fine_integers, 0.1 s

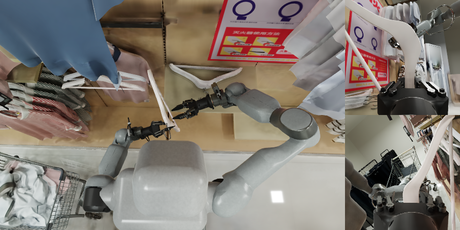R 375 -36 263, -28 93 -25, 84 10 -54, 64. L 365 -30 129, 20 -93 29, -97 -23 -5, 24. Camera -9 -47 1312, 34 2 -94, 2 -100 -1
37539,-3629,26323,-14913,-11027,-4879,6395,36508,-3005,12934,11035,-9353,15499,2434

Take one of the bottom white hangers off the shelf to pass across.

37443,-3805,26252,-14956,-11013,-4861,6532,36502,-3010,12949,11040,-9349,15501,0
